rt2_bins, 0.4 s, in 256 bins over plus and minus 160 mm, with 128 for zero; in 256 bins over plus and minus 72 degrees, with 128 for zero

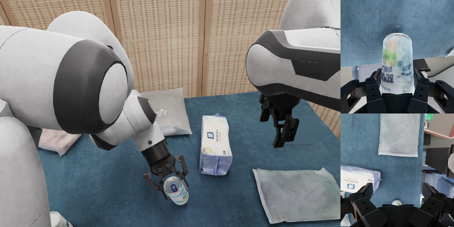R 330 -241 315, 0 -1 -100, -100 -1 0, 85. L 320 3 94, -63 -41 -66, 31 -91 27, 52. Camera -90 30 771, 75 -3 -66, -7 -100 -3

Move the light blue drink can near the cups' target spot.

0 128 128 128 128 128 128 0 115 108 123 138 146 147 130
